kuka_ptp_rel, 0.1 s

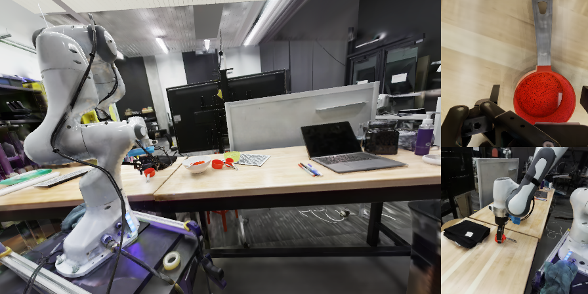R joints 53 5 -22 -152 3 156 -6, 370 219 24, 1 0 -100, -57 82 -1, 88. Camera -278 -554 342, 90 38 -23, 36 -93 -13

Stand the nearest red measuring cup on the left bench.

PTP_REL {A1 -0.69, A2 -3.14, A3 0.63, A4 0.72, A5 -1.55, A6 -3.72, A7 1.16}
GRIP(88.1)
